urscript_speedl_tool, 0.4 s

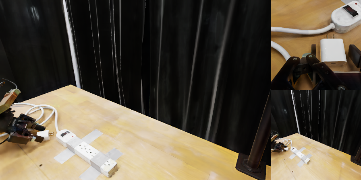R -366 426 502, 73 63 28, 36 0 -93, 61. Camera 451, 0 43 90, 100 0 0

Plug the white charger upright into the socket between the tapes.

speedl(in_tool([0.000, 0.001, 0.003, 0.01, 0.00, 0.00]), a=5)
rq_move(192)
